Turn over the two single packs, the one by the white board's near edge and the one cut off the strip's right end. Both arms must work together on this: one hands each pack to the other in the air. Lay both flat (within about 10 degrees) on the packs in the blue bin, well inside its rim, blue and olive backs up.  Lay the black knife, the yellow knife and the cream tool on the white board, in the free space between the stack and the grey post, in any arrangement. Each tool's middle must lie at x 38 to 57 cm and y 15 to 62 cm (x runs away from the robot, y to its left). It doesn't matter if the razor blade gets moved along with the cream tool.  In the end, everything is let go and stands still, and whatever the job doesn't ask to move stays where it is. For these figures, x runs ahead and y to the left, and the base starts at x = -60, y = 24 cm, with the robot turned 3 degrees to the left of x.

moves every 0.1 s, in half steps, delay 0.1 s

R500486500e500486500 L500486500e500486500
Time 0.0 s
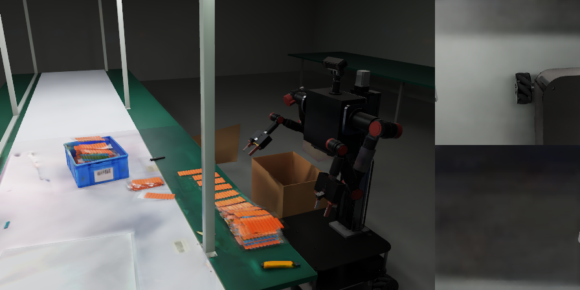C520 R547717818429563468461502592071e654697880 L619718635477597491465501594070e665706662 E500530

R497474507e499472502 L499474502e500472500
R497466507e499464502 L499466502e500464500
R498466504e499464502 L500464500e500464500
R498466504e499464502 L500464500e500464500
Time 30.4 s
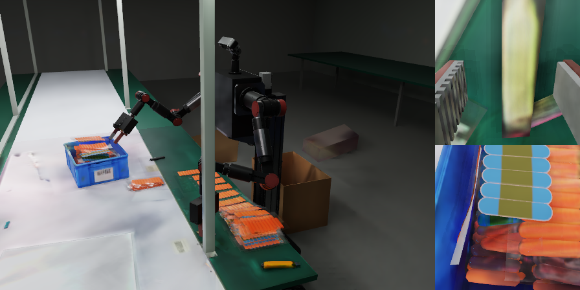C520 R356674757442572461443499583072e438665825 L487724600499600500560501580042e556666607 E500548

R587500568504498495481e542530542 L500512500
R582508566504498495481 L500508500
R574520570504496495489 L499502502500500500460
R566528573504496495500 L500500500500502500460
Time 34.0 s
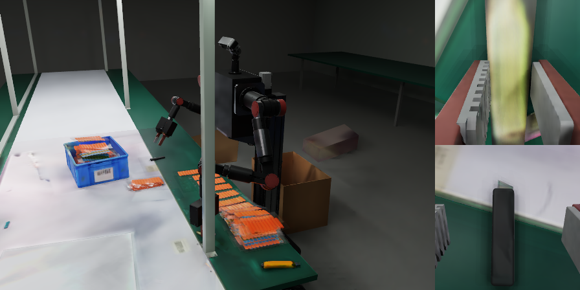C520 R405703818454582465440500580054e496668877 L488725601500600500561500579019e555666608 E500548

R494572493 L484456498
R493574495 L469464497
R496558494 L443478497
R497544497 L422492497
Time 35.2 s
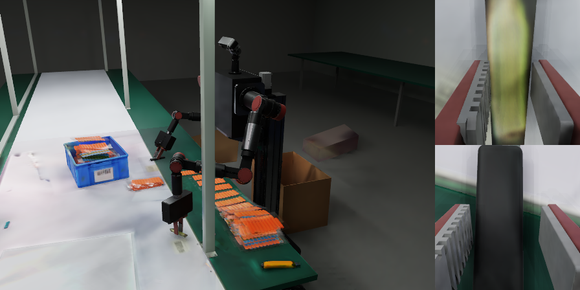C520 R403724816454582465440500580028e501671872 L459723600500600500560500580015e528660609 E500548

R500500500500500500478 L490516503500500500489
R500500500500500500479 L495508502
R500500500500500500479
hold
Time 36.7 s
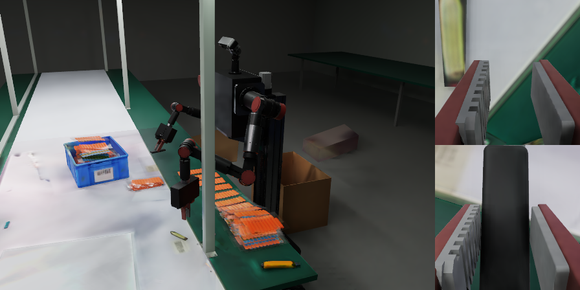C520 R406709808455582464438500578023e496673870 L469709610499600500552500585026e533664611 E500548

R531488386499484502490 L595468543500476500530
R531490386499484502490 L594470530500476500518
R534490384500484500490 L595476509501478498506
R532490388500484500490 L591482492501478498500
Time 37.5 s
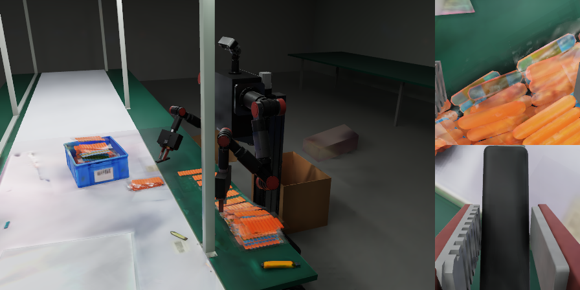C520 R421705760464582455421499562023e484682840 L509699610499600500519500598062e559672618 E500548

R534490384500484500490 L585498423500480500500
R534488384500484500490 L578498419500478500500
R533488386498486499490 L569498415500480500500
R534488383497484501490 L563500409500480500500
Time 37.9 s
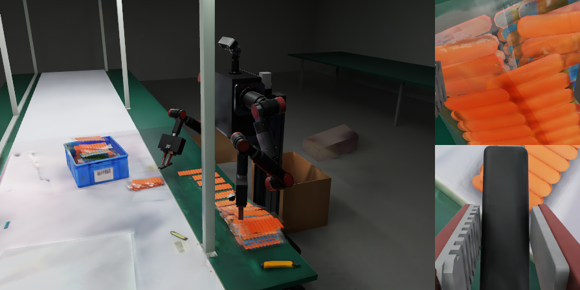C520 R428704736470582451415500552023e480682823 L526698593499600500504500600062e572670618 E500548

R535490383499484502490 L555500401500480500500
R533492386500484500490e496476415 L547502400500480500500
R528492389500486500490 L539500393498482499500
R522496393500488500490 L536500390498482499500
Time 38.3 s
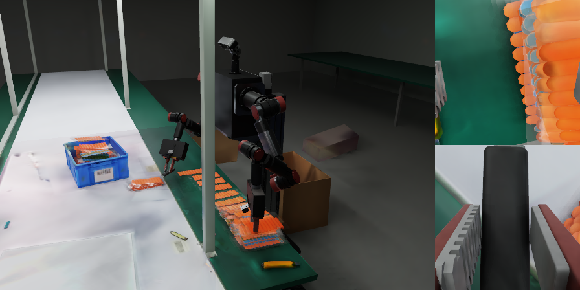C520 R435703712476582448409500542023e478678806 L538699572500600500489500599062e577665613 E500548

R508506402499490502490 L531498396500482500500
R497514413497492501490 L527498408500486500500
R483528423498494499490 L519498434498490499500
R470536428 L511498459500494500500
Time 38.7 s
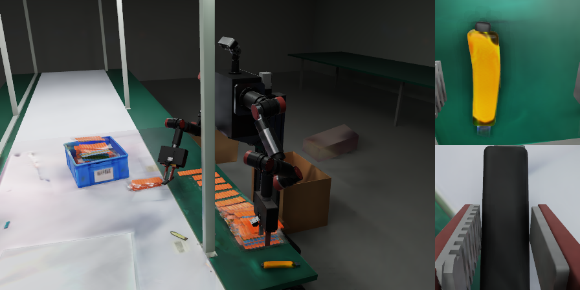C520 R436707692479582447407500536023e475672793 L544700552500600500478500597062e578658604 E500548

R460542437 L505498482
R456542442 L500496496
R465540457
R474538467
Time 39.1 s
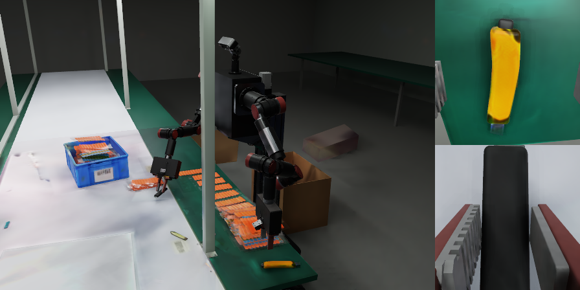C520 R428717680480582447406500535023e469666785 L546700548500600500476500597062e577656602 E500548

R488532482
R496524494
R499516497
R501510498
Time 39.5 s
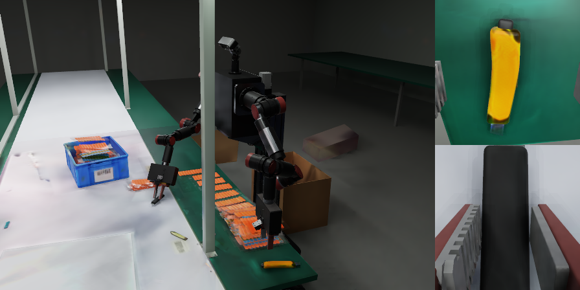C520 R425723677480582446406500535023e467663783 L546700548500600500476500597062e577656602 E500548

hold
hold
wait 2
R498498499500498500531 L504506500
R498498499500498500531 L509514499
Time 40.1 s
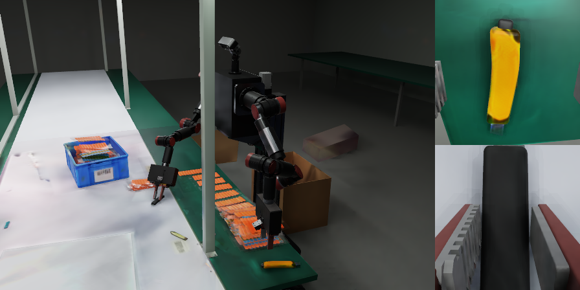C520 R425724676480582446406500535026e467663782 L545700548500600500476500597062e578656602 E500548

R500500500500500500524 L519530501498504499500
R500500500500500500512 L528544504498508499500
R500486504 L536554505500508500500
R503474510 L539560504500506500500
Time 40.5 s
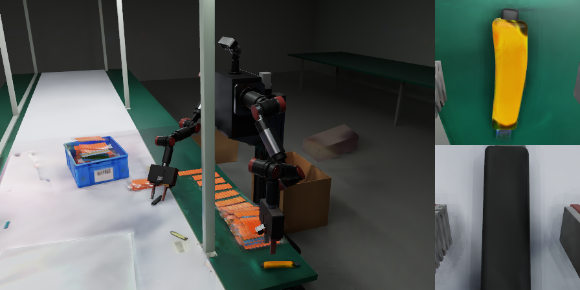C520 R425723676480582446406500534052e467663783 L549707548500600499480501598062e580658606 E500548

R502452518 L535558505500506500500
R502434529500502500500 L530554505500506500500
R481428544499508502518 L518544503
R461422556497514503518 L510536502
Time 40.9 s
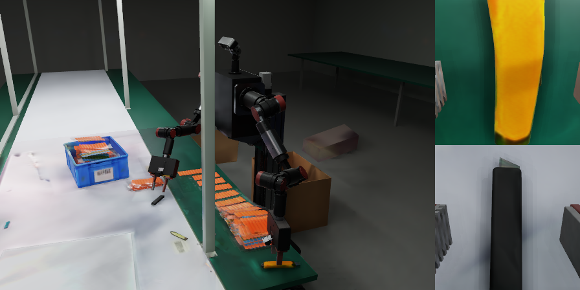C520 R426711680479581445406500535057e467665785 L556718548500600498485502599062e584661611 E500548

R446424567497518503509 L504530501
R438426572497520503500 L502526501
R436428572497520503500 L500516500
R435424574496520505500 L500508500
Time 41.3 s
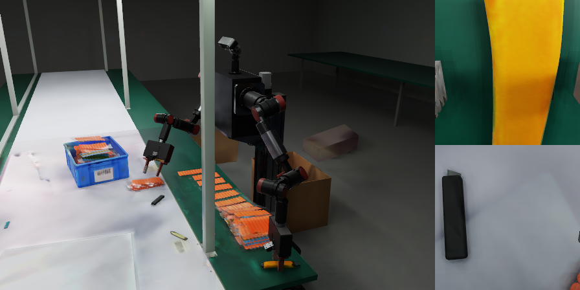C520 R415695694470579447412499547071e464667791 L557724549499600498484502599062e585662613 E500548

R436426572496518505500 L500502500500500500460
R433426573497520503500 L500500500500500500460
R430434570497520503500 L500500500500502500460
R427440568497518503500 L500500500500502500460
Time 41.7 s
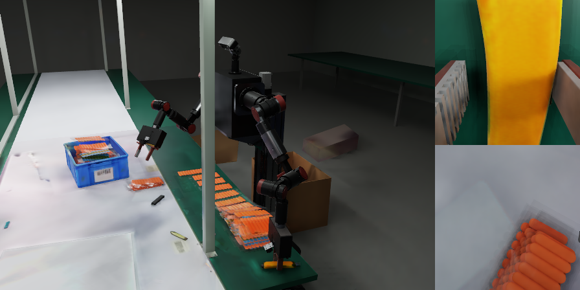C520 R401680710461577450420498560071e458667795 L557725549500600498485501599037e585662613 E500548

R423454567497518503500 L500500500500500500467
R417462566496518505500 L500500500500500500468
R411478564497516503500 L500500500500500500468
R407486563497514503500
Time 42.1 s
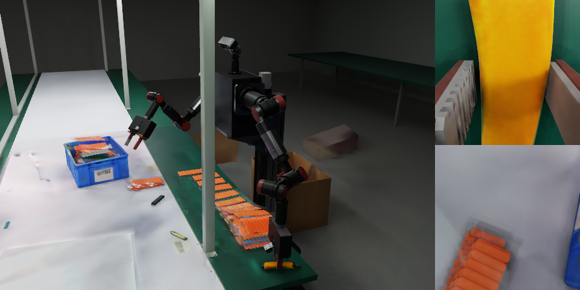C520 R384671724452575454429498570071e450664799 L557725549500600498485502599033e585662613 E500548

R407492558497514503500
R402498559497514503500
R402498561497514503500
R404498559497514501500
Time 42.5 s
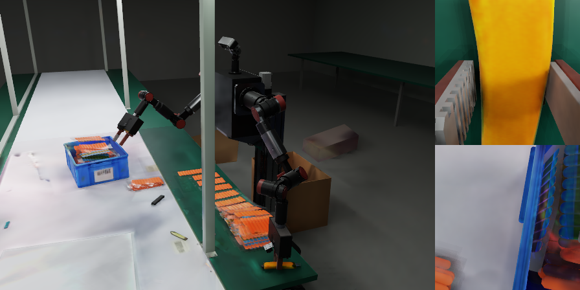C520 R363670737446573457437499578071e442662805 L557725549500600498485502599033e585662613 E500548

R407498556497512501500
R416496551497512503500
R441496535499508502500
R466498521499504502500
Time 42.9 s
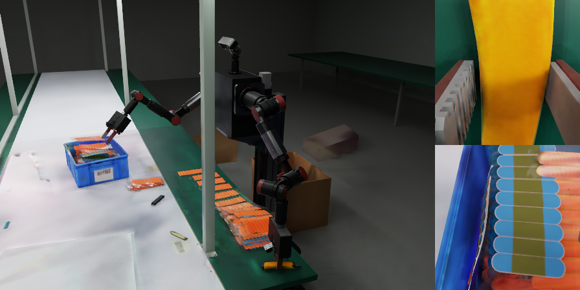C520 R345670748441571461444500583071e436658809 L557725549500600498485502599033e585662613 E500548

R484498509
R495498502
hold
hold
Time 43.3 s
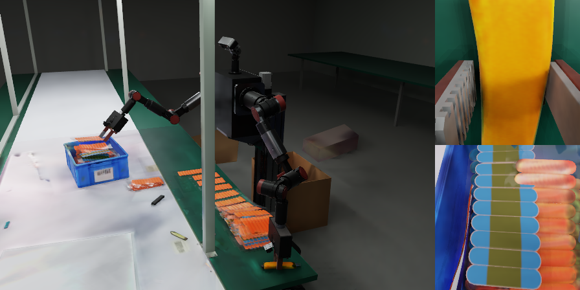C520 R342670750440571462446499584071e435657810 L557725549500600498485502599033e585662613 E500548

hold
R498504499 L499486502
R499508497 L499474502
R495520496 L500448504
R491530495 L498424506
R491538495 L492416514
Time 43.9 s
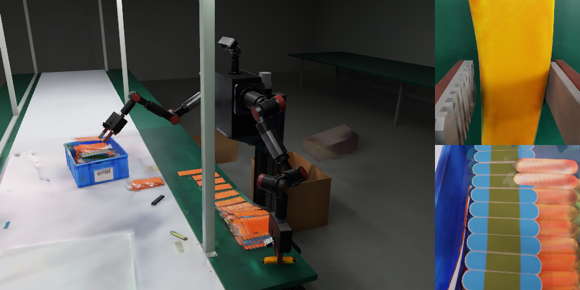C520 R340672750440570462446500584071e435658811 L557718550500600499485501599033e585661612 E500548

R490540492 L488416521
R490538492 L475434542500502500490
R492534493 L464450559
R493522495 L454474581502504501490
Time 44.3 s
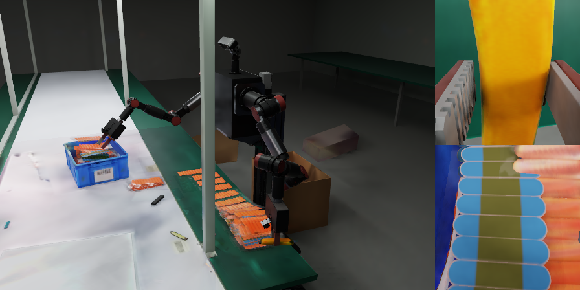C520 R338680749440570462446500584071e436659811 L553702557500600499485501599033e584661611 E500548

R497512497 L442486594500506500490
R499506497 L440494601500506500490
L438494600500506500490
L432496598500506500490e450534530
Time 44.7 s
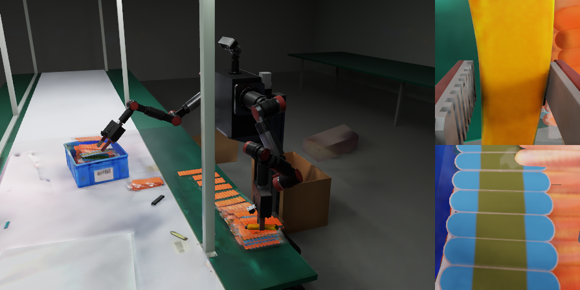C520 R337683748440570462446500584071e437660811 L541699577500600499489501599033e580667617 E500548

L428496592500506500490e443530525
L421496587502506501490
L420498585502506501490
L415500581500506500490
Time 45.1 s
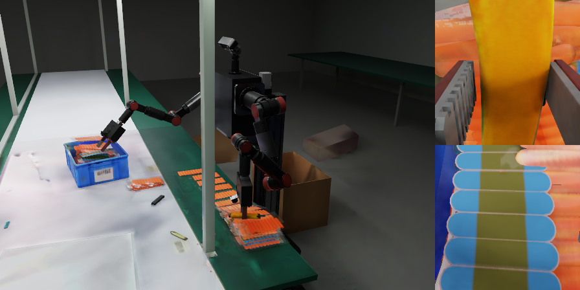C520 R337683748440570462446500584071e437660811 L525699597500600500492500600033e568673621 E500548

L410500577499508502490
L408500572499508502490
L404502570500506500490
L402506561500506500490e426496503
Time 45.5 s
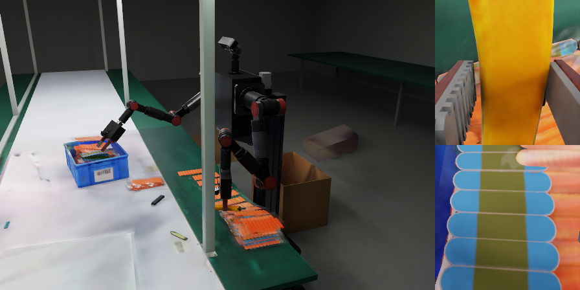C520 R337683748440570462446500584071e437660810 L506700613500600500497500600033e553675624 E500548

Re504498491 L399510555500506500490e428490502
Re504498489 L398514548499506502490
L395518543499506502490
L391524537500506500490
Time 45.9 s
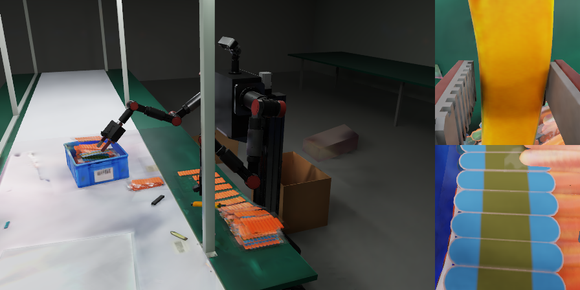C520 R338683747440570462446500584071e437660810 L485703625500600500502500600033e537674626 E500548

L390526530500506500490
L389528528
L387528527499504502490
L392530525500506500490
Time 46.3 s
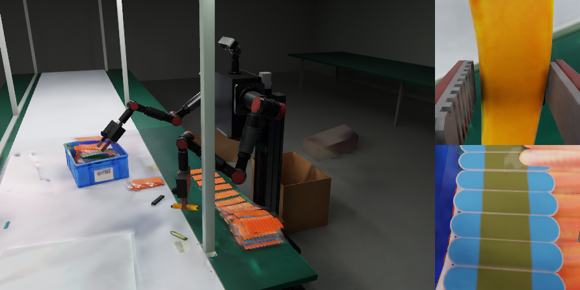C520 R338683747440570462446500584071e438660809 L461710631500600500505500600033e522669629 E500548

L391528526
L410528523499504502490
L424528518
L451530511
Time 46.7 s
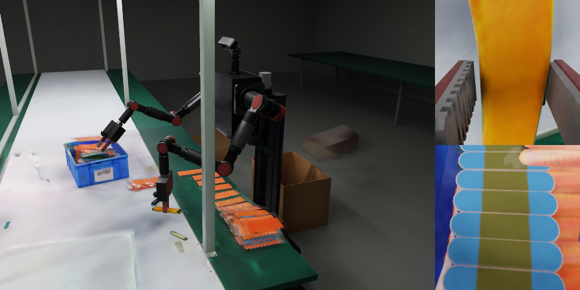C520 R338683748440570462446500584071e438660809 L440717636500600500508500600033e508663633 E500548

L469528507
L481528504
L486524503
L490516503
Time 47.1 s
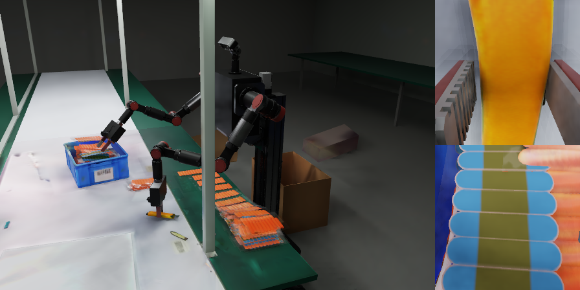C520 R338683748440570462446500584071e438660809 L434724638500600500508500600033e504660635 E500548

L493510502
L496504499
hold
hold
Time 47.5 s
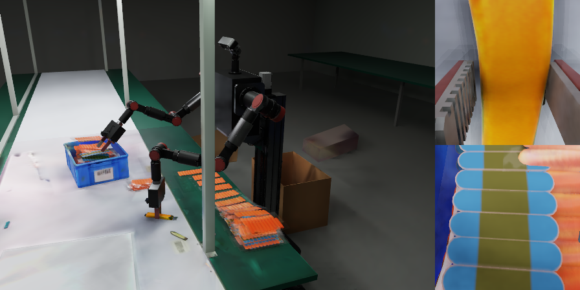C520 R338683748440570462446500584071e438660809 L432725638499600500508500600033e503659636 E500548

hold
R500506500 L500500500500500500538
R501514498 L500498500500500500538
R503516499 L500498500500500500532
R502512501 L500498500500500500520
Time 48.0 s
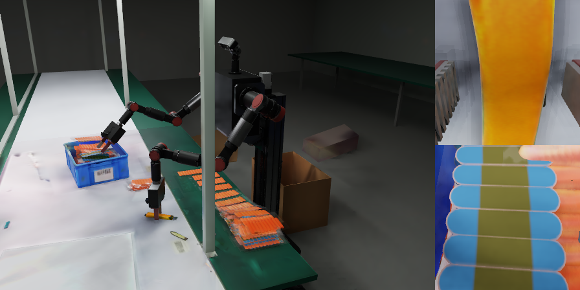C520 R338685748440570462446500584071e438660810 L432725638499600500508500600056e503659636 E500548

R500506500500500500460 L502484501501500498508
R500500500500500500460 L503470503
R500498500500500500460 L508448512
R500500500500500500460 L512430520500498500500
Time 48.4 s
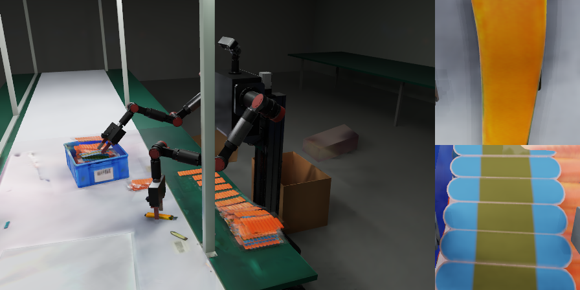C520 R338686748440570462446500584063e439661810 L434721638501600500509500600070e502659636 E500548

R500490504500500500460 L525442551499490502500
R502480507 L541462578500484500500
R503478520500502500490 L554480598501482498500
R507478533500506500490 L556486605500480500500
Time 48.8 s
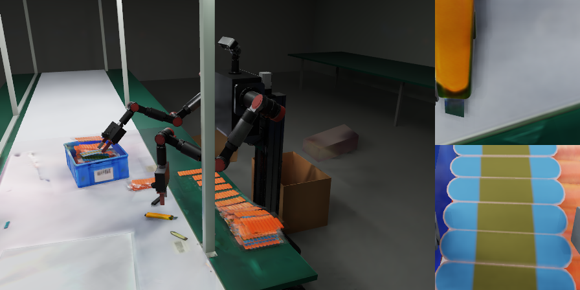C520 R338684748440570462445500584063e439661810 L439710651500600500499500600070e504662643 E500548

R509490549500508500490 L556488610502480501500
R511504556501510498490 L555488607500478500500
R507514543501508498490 L557490608501480498500
R503518520 L555494603503482499500
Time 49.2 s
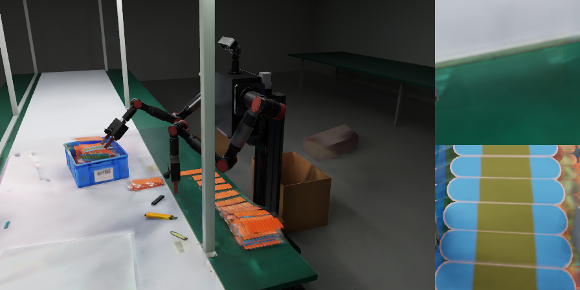C520 R340683757438571465450500587063e440663814 L451707673500600499483501598070e509668658 E500548

R503516510 L554500600500486500500
R501510503 L552506599500488500500
R500504500 L550512592502490501500e544510570
L549516590500492500500e545508567
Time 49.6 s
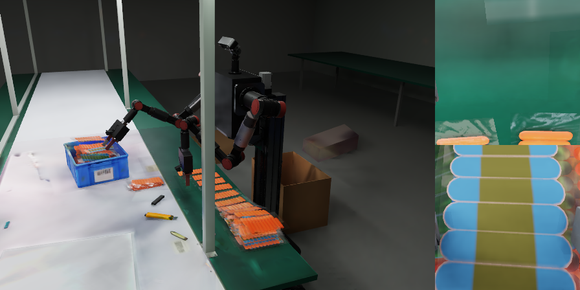C520 R341686759438571466451500587063e442665815 L462708694500600500472500596070e517671673 E500548

L546516586501492498500
L543516579501494498500
L530512555
L517506532500498500500
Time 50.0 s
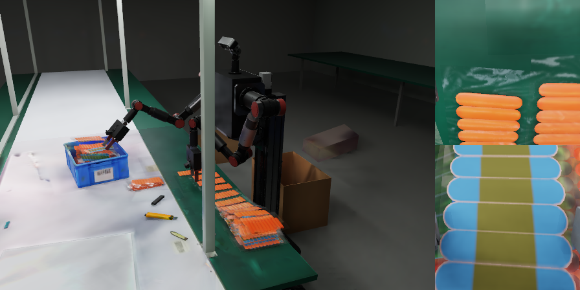C520 R341686759438571466451500587063e442665815 L471711711500600500467500594070e524673684 E500548

L508502514
L503500503
hold
hold
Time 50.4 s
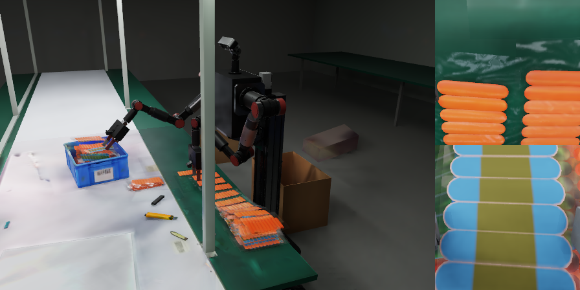C520 R341685759438571466451500587063e442665815 L473712714500600500466500594070e526673686 E500548

R500500500500502500514
R500500500500502500508
R500498500500500500506
hold
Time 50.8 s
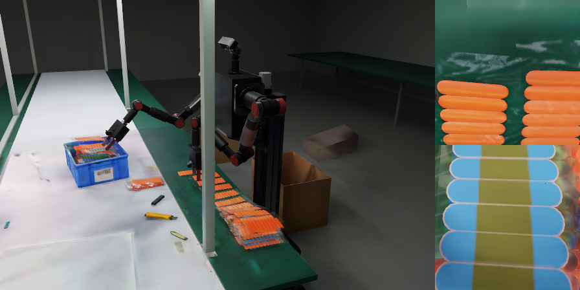C520 R341686760438571466451500587072e442665815 L473712714500600500466500594070e526673686 E500548

hold
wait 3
R504486501
R509472504
R528458500500496500500
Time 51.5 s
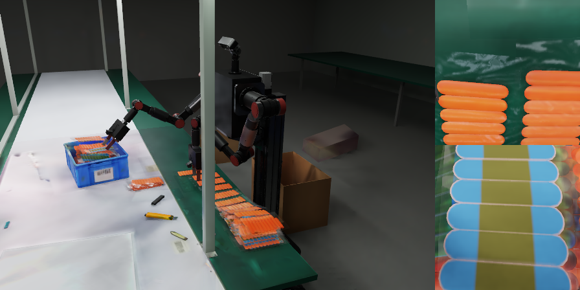C520 R341684760438571466451500587072e442665815 L473712714500600500466500594070e526673686 E500548

R546452496500494500500
R577466483500486500500
R601484471501480498500
R610492470501478496500
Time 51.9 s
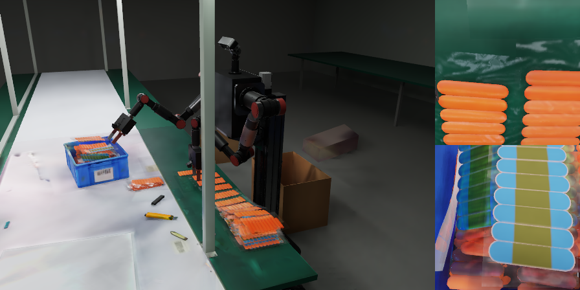C520 R353675759440571462446500584072e444667816 L473712714500600500466500594070e526673686 E500548

R614492467503478499500
R610496465503480499500
R608500460501478498500
R606506453501478498500
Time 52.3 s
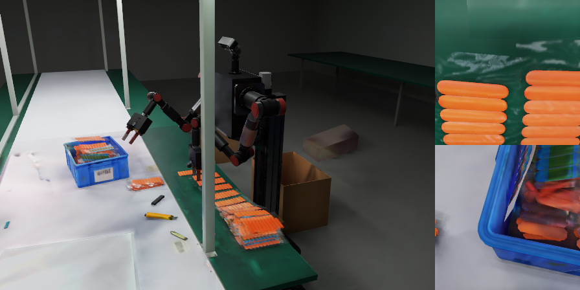C520 R377674751448572454433499574072e453672816 L473712714500600500466500594070e526673686 E500548

R605510451501480498500
R601516445501482498500
R598522439501484498500
R597526437501484498500
